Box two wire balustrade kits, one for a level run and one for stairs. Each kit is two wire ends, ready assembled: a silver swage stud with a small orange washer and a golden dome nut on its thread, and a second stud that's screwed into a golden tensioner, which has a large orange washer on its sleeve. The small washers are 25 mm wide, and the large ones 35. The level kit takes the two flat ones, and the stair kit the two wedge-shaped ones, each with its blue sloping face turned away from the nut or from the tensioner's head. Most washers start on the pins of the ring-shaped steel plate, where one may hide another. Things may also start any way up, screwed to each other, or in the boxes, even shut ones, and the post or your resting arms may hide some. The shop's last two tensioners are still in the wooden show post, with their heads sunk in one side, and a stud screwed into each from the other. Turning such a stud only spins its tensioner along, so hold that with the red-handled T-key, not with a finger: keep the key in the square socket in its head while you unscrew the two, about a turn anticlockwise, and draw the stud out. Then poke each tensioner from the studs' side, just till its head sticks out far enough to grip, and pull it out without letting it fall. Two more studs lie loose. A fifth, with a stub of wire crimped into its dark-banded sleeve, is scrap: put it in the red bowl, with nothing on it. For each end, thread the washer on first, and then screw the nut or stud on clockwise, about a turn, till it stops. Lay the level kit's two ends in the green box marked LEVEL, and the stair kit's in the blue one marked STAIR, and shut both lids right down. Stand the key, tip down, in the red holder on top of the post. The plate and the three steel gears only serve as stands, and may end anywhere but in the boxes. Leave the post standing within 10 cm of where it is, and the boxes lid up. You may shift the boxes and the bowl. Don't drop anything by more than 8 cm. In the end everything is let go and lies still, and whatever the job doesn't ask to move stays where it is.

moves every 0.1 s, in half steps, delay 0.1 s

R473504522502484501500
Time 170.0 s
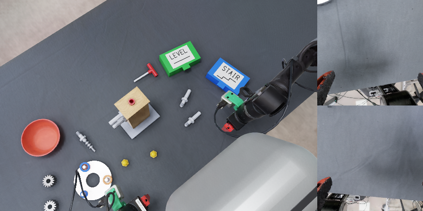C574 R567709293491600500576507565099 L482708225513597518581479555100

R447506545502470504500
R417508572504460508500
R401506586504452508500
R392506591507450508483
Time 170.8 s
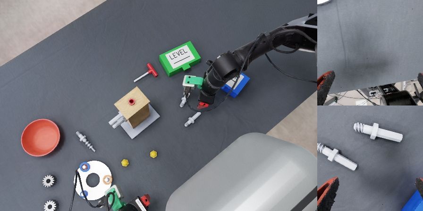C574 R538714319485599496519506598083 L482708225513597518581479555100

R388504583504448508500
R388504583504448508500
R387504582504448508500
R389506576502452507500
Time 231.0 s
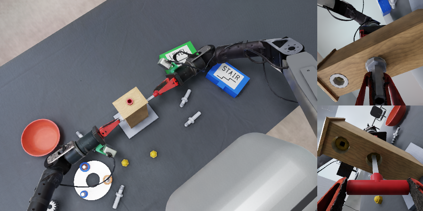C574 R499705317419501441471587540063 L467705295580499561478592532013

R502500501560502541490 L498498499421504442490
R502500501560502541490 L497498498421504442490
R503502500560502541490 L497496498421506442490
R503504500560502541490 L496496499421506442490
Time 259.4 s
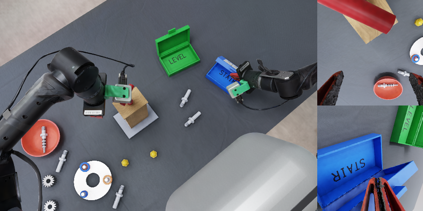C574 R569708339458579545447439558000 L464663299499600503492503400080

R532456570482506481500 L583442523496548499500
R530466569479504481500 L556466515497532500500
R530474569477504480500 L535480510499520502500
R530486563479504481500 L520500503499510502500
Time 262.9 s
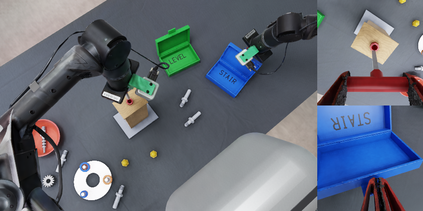C574 R581703357483596521437473573000 L479655303502600499462500408064

L447438474502470458490
L426444466501464453490
L418466452500462447490
L415484447499462446490
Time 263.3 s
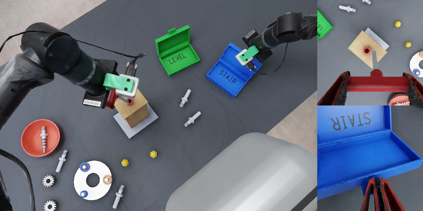C574 R581703357483596521437473573000 L473645297531595500480507402064

L416506448497464448490
L425520453497468452490
L441534462499470456490
L450544469499470459490
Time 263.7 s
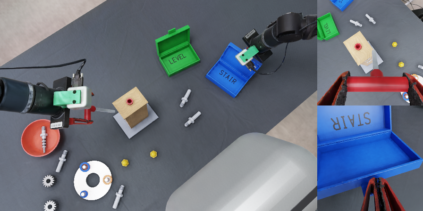C574 R581703357483596521437473573000 L459645288560579509504508400064

L458566473497468452490
L463584476496464446490
L467606480495458438490
L472616481493456434490
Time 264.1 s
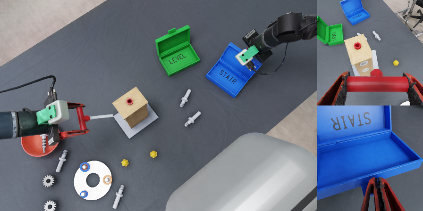C574 R581703357483596521437473573000 L454656285580555523526503404064

L476624482491456433490
L478624483491456433490
L484614488492460438490
L490602490493466447490
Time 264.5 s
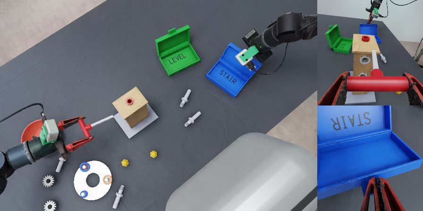C574 R581703357483596521437473573000 L450677283587515547549482415064

L498572493495478464490
L502548497495486476490
L512522507499494489490
L517512511
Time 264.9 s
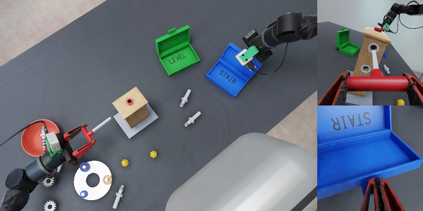C574 R581703357483596521437473573000 L448689281581497559555468423064

L512506507
L505502504
hold
hold
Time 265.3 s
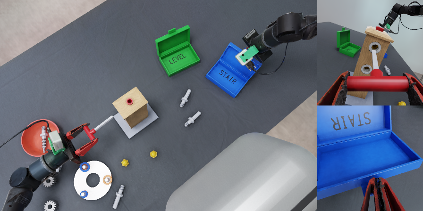C574 R581703357483596521437473573000 L449690282580497560556468424064

L509500505499502502490
L517498511
L526496515499504502490
L531498519
L533498520
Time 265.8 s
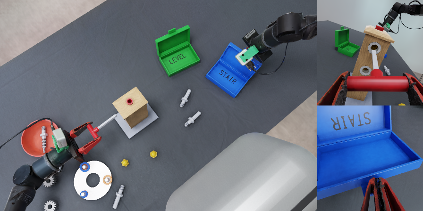C574 R581703357483596521437473573000 L453690284581498559555467423064

L533498520
L533498520
L531500522
L531500522
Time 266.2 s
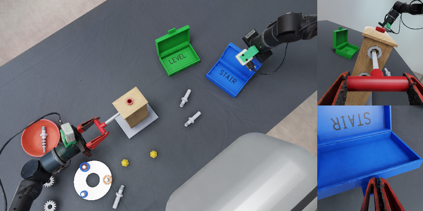C574 R581703357483596521437473573000 L458690288581498559555467423064

L531500522
L533498520
L533498520
L531498519
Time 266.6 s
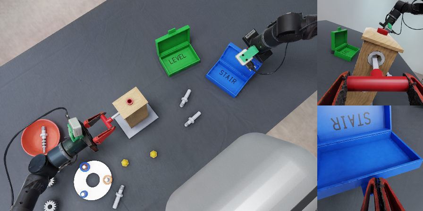C574 R581703357483596521437473573000 L463690292581498559555467424064

L529498518
L520498510
L512498504
L476498482
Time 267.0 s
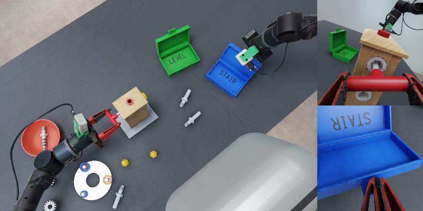C574 R581703357483596521437473573000 L466690294581498559555467423064

L444496462
L423496449
L414500444
L446498469
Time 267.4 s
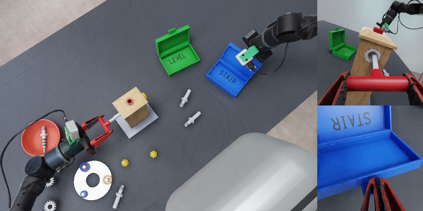C574 R581703357483596521437473573000 L459690288582497557553467422064

L476498489
L494496498
L500496500
L500496500
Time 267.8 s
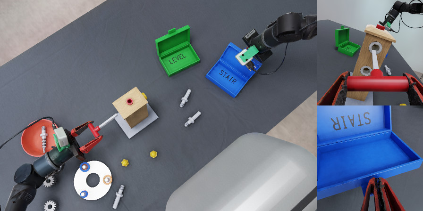C574 R581703357483596521437473573000 L453690285581499559555467423064

L500496500
L500496500
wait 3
L489530489
L479560479
L485582483
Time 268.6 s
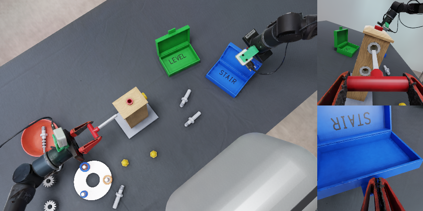C574 R581703357483596521437473573000 L451692283581498558555469422064

L501586488498500496490
L518560503
L526540512
L521516509
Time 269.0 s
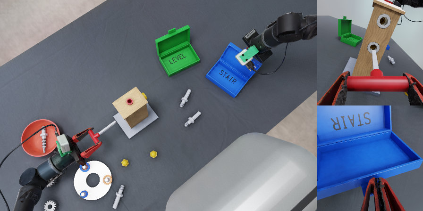C574 R581703357483596521437473573000 L450705282581498559555467423064

L509508505
L502506501
L500506500
L500506497
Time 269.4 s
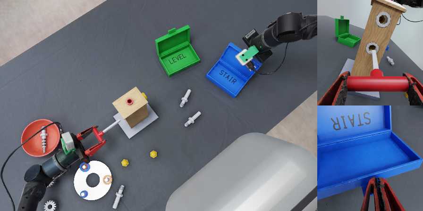C574 R581703357483596521437473573000 L452705283582497558554467422064

L500506497
L501504498
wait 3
L507498508
L513494515499500502490
L521494521
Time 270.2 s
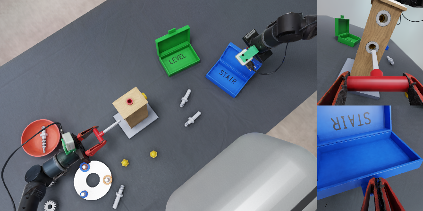C574 R581703357483596521437473573000 L453706283581497558554467423064

L526492522
L529494525
L535496524
L535496524
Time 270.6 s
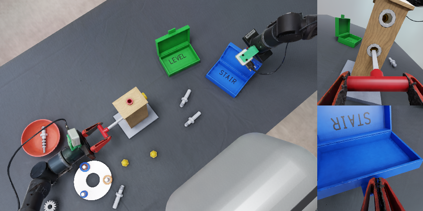C574 R581703357483596521437473573000 L457706287581498559555467423064

L532496524
L532496524
L535496524
L531496522
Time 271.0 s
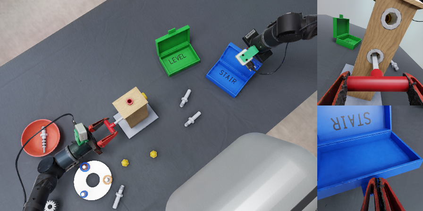C574 R581703357483596521437473573000 L462706291581498559555467423064

L530496520
L520496513
L513496510
L477494485
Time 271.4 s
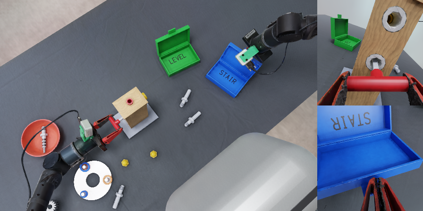C574 R581703357483596521437473573000 L466706293581498558555467423064

L444494465502500501490
L424494452
L416496445
L446496469
